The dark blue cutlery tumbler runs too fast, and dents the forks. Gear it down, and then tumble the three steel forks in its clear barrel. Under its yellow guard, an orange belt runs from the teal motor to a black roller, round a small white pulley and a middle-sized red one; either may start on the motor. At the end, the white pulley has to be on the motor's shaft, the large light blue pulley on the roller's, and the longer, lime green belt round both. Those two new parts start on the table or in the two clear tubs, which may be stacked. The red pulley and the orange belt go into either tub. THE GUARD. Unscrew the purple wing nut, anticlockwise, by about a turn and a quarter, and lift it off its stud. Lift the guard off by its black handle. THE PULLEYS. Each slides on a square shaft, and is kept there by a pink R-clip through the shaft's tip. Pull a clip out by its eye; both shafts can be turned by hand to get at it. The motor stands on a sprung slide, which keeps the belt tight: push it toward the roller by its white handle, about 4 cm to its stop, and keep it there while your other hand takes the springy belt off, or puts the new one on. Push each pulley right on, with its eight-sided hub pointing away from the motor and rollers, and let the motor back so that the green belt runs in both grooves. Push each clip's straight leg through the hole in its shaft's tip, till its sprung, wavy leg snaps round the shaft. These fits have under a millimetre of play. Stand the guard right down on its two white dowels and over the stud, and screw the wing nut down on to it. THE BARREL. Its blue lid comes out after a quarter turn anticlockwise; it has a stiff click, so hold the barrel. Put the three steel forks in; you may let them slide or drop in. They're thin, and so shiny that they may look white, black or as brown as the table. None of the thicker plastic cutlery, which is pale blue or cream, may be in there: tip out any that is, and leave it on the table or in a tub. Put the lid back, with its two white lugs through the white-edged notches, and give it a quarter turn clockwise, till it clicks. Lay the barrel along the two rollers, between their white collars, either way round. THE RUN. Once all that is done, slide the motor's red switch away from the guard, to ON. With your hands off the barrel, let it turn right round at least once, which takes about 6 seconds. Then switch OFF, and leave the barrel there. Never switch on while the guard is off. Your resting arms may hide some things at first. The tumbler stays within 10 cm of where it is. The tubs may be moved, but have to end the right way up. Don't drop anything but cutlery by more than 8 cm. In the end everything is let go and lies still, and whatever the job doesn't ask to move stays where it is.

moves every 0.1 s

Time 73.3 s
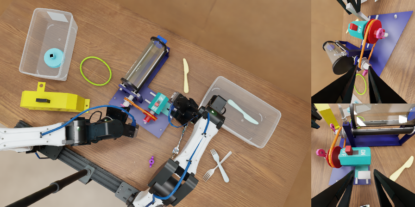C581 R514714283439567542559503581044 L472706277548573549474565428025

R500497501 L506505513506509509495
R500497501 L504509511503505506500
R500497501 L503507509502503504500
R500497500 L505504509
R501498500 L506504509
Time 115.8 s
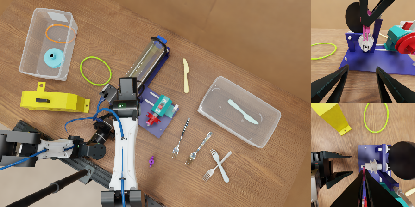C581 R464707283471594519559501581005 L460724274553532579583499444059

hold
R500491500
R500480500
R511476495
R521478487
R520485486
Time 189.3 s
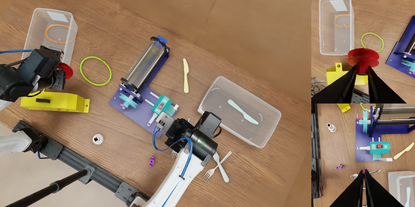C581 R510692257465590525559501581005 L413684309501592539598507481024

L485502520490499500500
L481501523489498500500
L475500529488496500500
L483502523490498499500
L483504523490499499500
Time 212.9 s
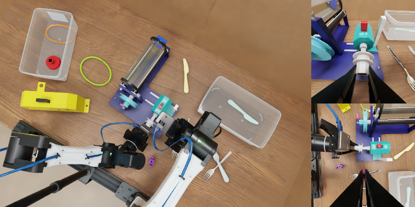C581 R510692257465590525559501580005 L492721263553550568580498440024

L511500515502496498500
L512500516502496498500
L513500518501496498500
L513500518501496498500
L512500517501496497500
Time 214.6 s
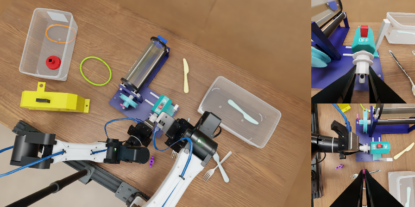C581 R510692257465590525559501580005 L496721268552549570581497442030

L501500498501499499521
L500502497500500500511
L499504497
L499505496
L499505495
L495505489
L490505482
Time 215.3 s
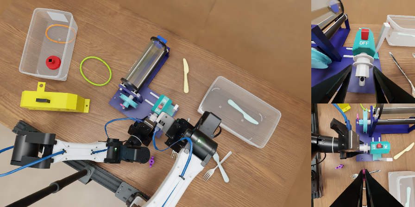C581 R510692257465590525559501580005 L496720268551548571582497443045

L486504478
L482505473
L477504475500501501514
L474501479500500500514
R487507505501499500496 L471497488500499499507
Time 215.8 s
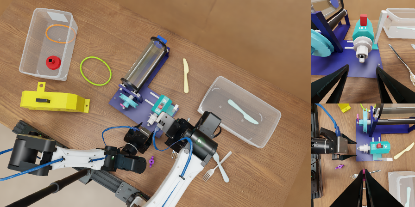C581 R510693257465590525559501580005 L491724260551549571581500442059

R475513509502499501496 L471492496
R463518510502500502496 L470492501500498498500
R470508505 L478492500
R470505505502502502496 L479494499
R471507508503502502496 L477495499500500498500
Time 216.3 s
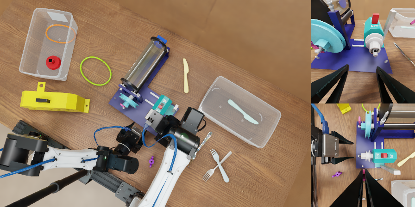C581 R500700261465590526558499582005 L483724262549548572583501444059

R468510507503502502496 L476495500
R471508505502502503496 L479494499
R480503502501503503496 L484494498
R485503502500502502496 L489494497
R488505502 L491495497
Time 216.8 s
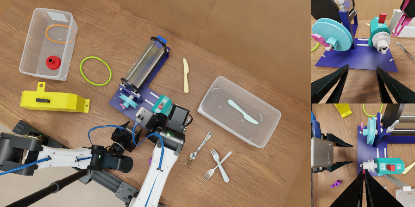C581 R492704264464589528558498581005 L478724263549548573583500444059

R488506501500501502496 L492495496
R490507500 L492495496
R492504500 L492495496
R493505500499501502496 L495495496
R494506500498500502496 L497498498
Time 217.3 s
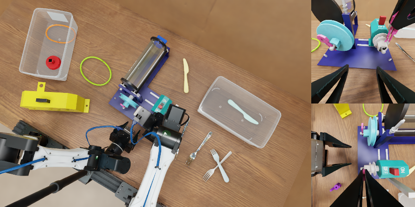C581 R490706265464589528559499581005 L477722262550547572582499443059

R495509500498500502496 L498500499
R495511500497500502496
R495510499497500502496
R495507499498500502496
R495506499
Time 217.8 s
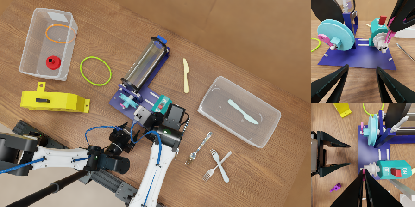C581 R490708265463589527559500581005 L477722262550547572582499443059

R495505499
R495505499
R496504499
R498503500
hold
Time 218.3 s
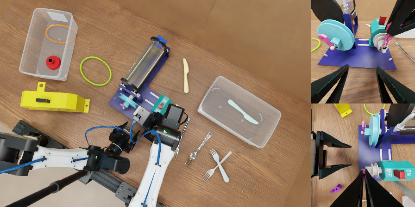C581 R489709265462589526559502581005 L476722262550547572582499443059

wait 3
R500501500
R500502500499500500496
R500503500
R501504500
R501504500499500500496
R502504500
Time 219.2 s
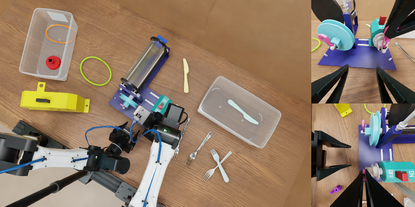C581 R489710265461589525559503581005 L476722262550547572582499443059

R502503500
hold
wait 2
R502501500499500499496
R502502500
R503503501
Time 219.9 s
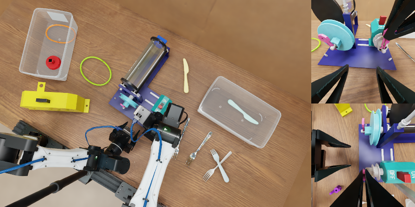C581 R489711265461589524559504581005 L476722262550547572582499443059

R503503501499500498496
R503503501
R503502500
R502501500
hold
hold
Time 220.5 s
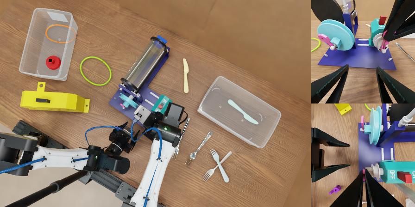C581 R490712265462589523559504581005 L476722262550547572582499443059

hold
hold
hold
R501501501
R501502501
R501502501
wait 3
R500502501
R500502501499500500496
hold
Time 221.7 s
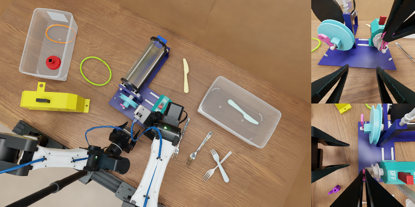C581 R490713265462590523559504581005 L476722262550547572582499443059

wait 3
R501503501
R501505501498500501496
R501508501
R502508501
R501506501499500501496
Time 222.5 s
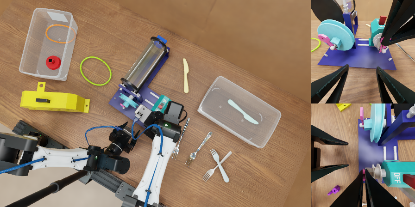C581 R490716265462590520559507581005 L476722262550547572582499443059

R501505501499500501496
R501504501
R501504501
R501504501
R501504501
R501504501
R501504501
R501504501
R501504501
R501502501
R500500500500500500496
R500500500500500500514 L497486505496498500495
R501500500500500500514 L494473509492496499495
R501500500500500500510 L498458511487494494495
L508462509487494490495
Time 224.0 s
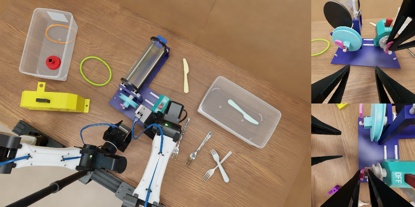C581 R490716265462591519559508580017 L471716264545553572584502446053

R501491500 L510462509486493490495
R503485499 L505464509485494494495
R505478500 L504457511483493493495
R506479504504500500500 L509463508485494490495
R509476506505500500527 L509463507485494490495
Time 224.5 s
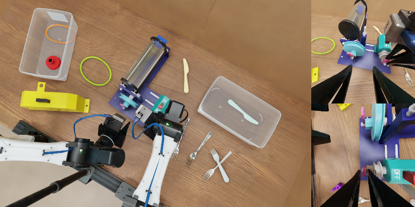C581 R491714264461591516559511580024 L470702268541562567588493453043

R511473505506500501527 L504465508484495494495
R513469507507500501512 L503457511483494493495
R510475506507499501500 L508463508486495491495
R516476510509499504500 L507463507486495491495
R524476512511499508500 L503464508485495495495
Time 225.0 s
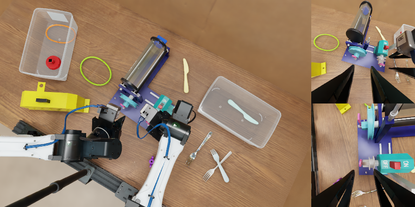C581 R497707264461590520561509579043 L467689271536572559591486461034

R533474516513499510500 L502457511483493494495
R522480513511497508500 L507466507486495492495
R522484515513496508500 L506471508485495493495
R527485515514497510500 L501474510483494497500
R533486517515498511500 L502468514482493495500
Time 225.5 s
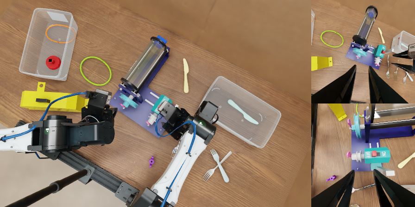C581 R510704268452583528561509579043 L463673276533580550594478473027

R536492517516498511500 L504477516482493495500
R534495518517497511500 L503488517481493497500
R533498517517497511500 L503494517481493498500
R524502519516497509500 L501504523478492499500
R514505521515498507500 L499512528476491499500
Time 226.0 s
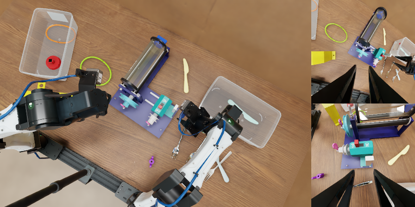C581 R524708272442572537560507580043 L459667286528589536596474491027

R505500517512498505500 L502513521481494498500
R502494512510499503500 L504520517483496498500
R502489509508500502500 L502525518484497499500
R501488508507500501500 L499532525483495500500
R501489507506500501500 L498540527483496502500
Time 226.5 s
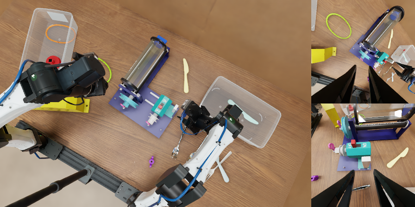C581 R524709275439569540559505580043 L456674296525594523596473508027

R501489506506500501500 L498545525482497503500
R501491505505500500500 L498545524482497502500
R501495503 L501534517486499501500
R501496501 L501533517487499500500
R501497500 L500536519486498500500
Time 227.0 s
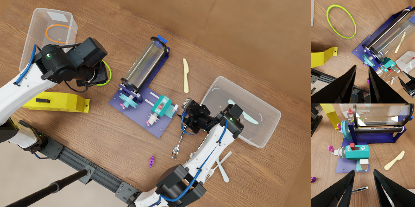C581 R524708276438566543559503581043 L453685305520597510596478519027

R501498500 L496542525484496501500
R501498500 L498536519487498501500
R501498499 L499535519487498500500
R501498499 L499534520487498500500
R501498499 L496540527485496500500
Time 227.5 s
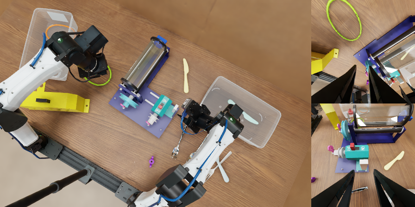C581 R524708276439566543559502581043 L449698314515599497595486528027

R501498499 L499531522488497499500
R501498500 L500527522489497498500
L501524524489496497500
L498531530487495497500
L498528523489496498500
